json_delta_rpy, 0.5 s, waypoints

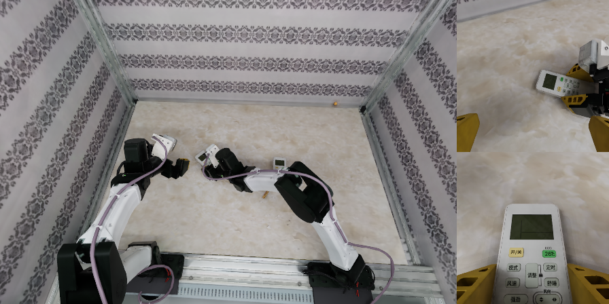R 390 150 15, 54 61 -58, 75 -67 0, 53. L 337 265 156, 73 -35 -59, -43 -90 1, 92. Camera -88 45 872, 53 3 -85, 5 -100 -1

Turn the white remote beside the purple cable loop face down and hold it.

{"right": {"position": {"x": 0.4, "y": -7.5, "z": 26.1}, "rotation": {"roll": -0.1, "pitch": 0.4, "yaw": -1.4}, "grip": 0.82}, "left": {"grip": 1.00}}
